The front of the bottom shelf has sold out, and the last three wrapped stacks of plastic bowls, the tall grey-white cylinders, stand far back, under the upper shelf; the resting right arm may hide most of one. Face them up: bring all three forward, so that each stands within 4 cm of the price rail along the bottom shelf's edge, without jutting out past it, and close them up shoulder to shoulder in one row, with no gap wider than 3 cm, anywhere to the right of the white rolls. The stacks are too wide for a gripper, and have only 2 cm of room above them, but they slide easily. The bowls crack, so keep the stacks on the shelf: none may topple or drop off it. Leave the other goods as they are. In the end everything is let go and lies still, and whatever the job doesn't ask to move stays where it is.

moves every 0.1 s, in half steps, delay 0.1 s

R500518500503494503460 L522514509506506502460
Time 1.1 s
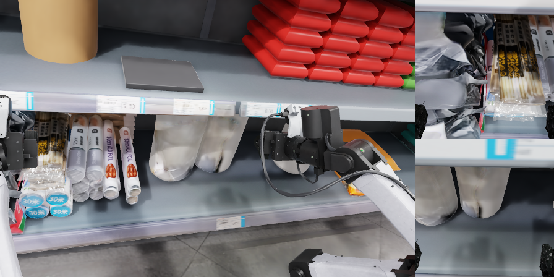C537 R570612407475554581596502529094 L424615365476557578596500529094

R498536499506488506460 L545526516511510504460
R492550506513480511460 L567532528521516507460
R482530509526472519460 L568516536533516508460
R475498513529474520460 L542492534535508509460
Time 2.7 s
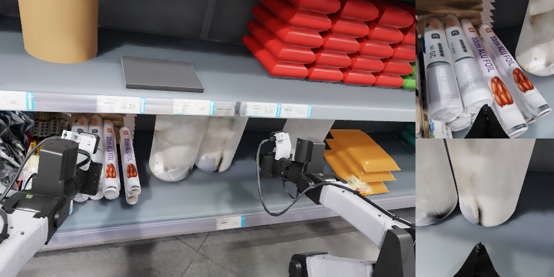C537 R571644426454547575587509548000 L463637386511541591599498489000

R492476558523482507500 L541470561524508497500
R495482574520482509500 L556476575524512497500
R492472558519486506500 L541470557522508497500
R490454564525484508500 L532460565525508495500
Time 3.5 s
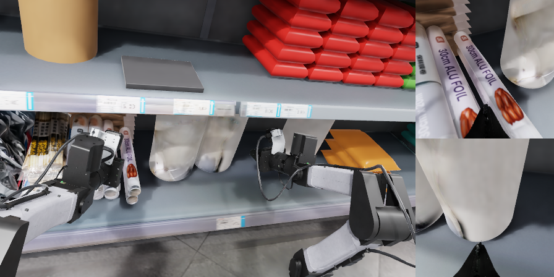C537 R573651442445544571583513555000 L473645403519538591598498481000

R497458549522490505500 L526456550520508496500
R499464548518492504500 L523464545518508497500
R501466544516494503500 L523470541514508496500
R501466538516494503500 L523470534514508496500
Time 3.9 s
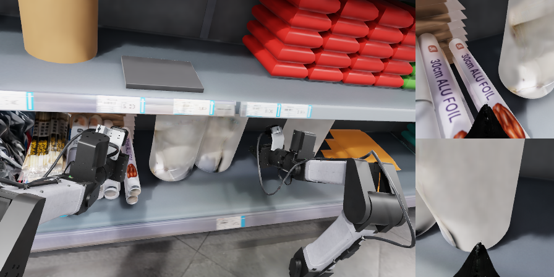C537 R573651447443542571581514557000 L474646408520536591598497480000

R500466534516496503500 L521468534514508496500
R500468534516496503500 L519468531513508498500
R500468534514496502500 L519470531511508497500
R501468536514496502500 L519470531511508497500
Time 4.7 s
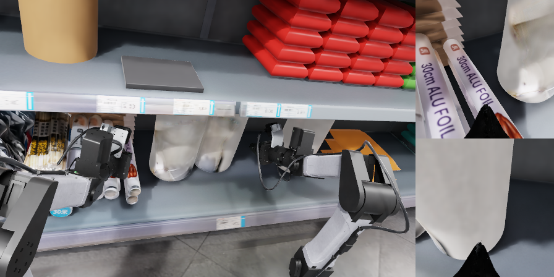C537 R574652451443542571581514557000 L475647412521537591598497479000

R498466518514496502500 L515466517513506498500
R498466518514496502500 L516466516513506498500
R499470516512496502500 L513470512511506497500
R499482510508498501500 L510478507507504498500
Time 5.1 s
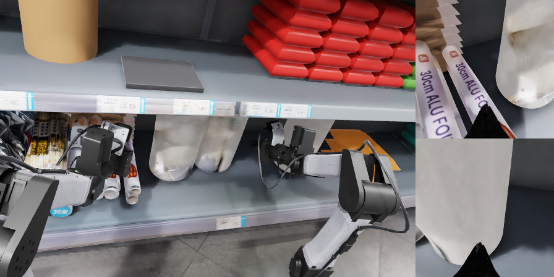C537 R574648453442538572580512558000 L476644413523533592597496477000

R499492504 L505490504
hold
L500504500
L500506500
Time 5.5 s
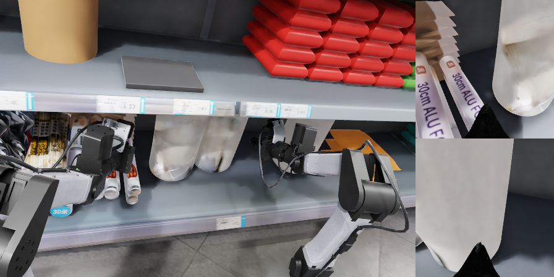C537 R574647453441536572580511559000 L477642414524531592597496476000

L498504499
hold
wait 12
R496500520503494503500 L509496526504506499500
R494498538507488504500 L518488554511510497500
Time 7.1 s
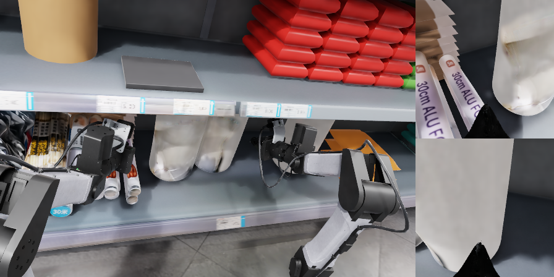C537 R574647453441536572580511559000 L477643414525531592597496475000

R494492546510486507500 L521486565514512496500
R492478550516482509500 L526476571518514495500
R489468553520478510500 L524462575523516495500
R488466559522476511500 L525452586527518494500
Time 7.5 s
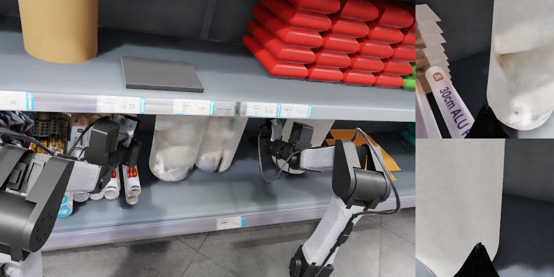C537 R573649462436533569576514564000 L482643425532527591595496468000

R489472541518480508500 L516460562523512495500
R488480538517482507500 L512468561521512494500
R485482546517482507500 L512470567519512493500
R486484563518480510500 L513468586521514494500
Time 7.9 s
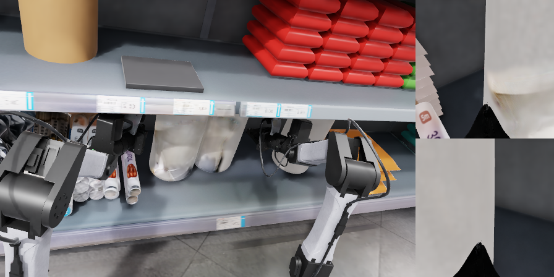C537 R572648470429526565570512571000 L486638436539518590592496461000

R492490546514484509500 L505476563516510495500
R485492541512484508500 L508482559516512495500
R477490541512482510500 L513486565516514495500
R468490555513478511500 L515484585519518493500
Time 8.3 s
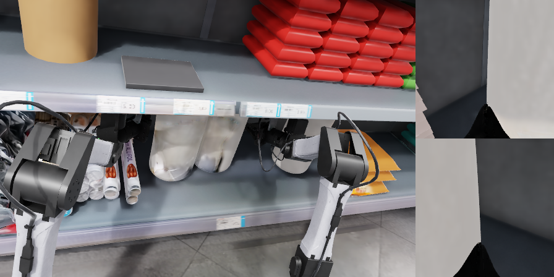C537 R570648479424520562564510576000 L489635448545510589589498455000

R456500553513474512500 L518506583512524495500
R447506548512470514500 L519522578504532495500
R447504534509472511500 L518530556499528497500
R444502524509470511500 L517538545490532499500
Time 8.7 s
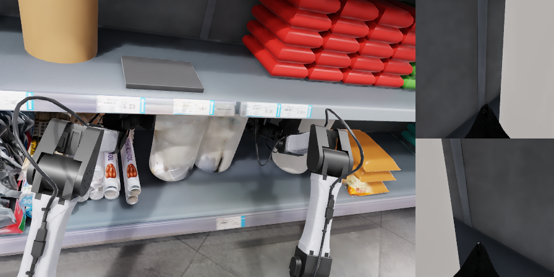C537 R565650489417512554555507583000 L492633462556502583583500444000

R446502518510470509500 L518544537482534503500
R448502513510470509500 L526540531482536505500
R447512502506470508500 L529548520479534506500
R450514492502474507500 L530552512480528504500
